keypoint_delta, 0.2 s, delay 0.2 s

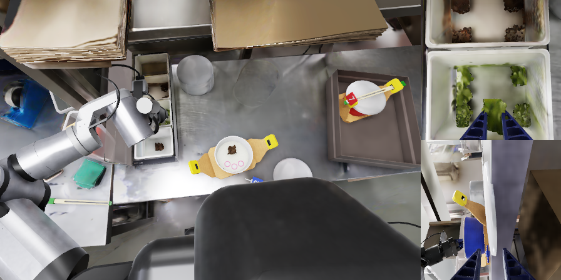R 359 773 1, -48 7 88, 3 100 -6, 24. L -203 676 305, -6 89 46, 99 0 12, 16. Camera 819, 0 95 30, 100 0 0

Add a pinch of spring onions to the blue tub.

R500500500500505500500496500 L566469474508512469517514474
